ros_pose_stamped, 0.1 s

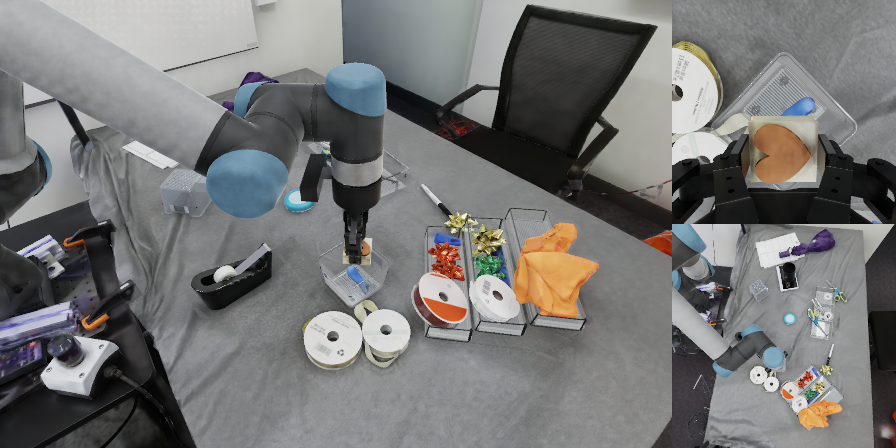R 567 -344 120, 0 0 -100, 68 74 0, 47. Camera 286 -715 599, 40 62 -68, 82 -57 -4
pose: {position: {x: 0.5666, y: -0.3443, z: 0.1196}, orientation: {x: -0.362, y: -0.932, z: -0.001, w: 0.002}}
gripper: {position: 0.0473}

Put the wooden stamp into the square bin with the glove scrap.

pose: {position: {x: 0.5621, y: -0.3399, z: 0.0983}, orientation: {x: -0.362, y: -0.932, z: -0.001, w: 0.003}}
gripper: {position: 0.0076}
